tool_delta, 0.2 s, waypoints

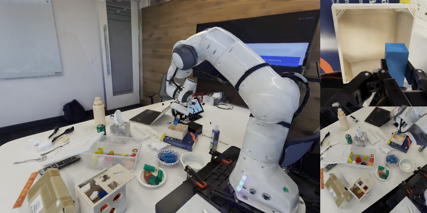R 144 499 1108, -19 95 24, -86 -28 42, 29. Camera 650, 1 33 94, 100 -3 0

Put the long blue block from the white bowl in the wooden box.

R502498510500500500471
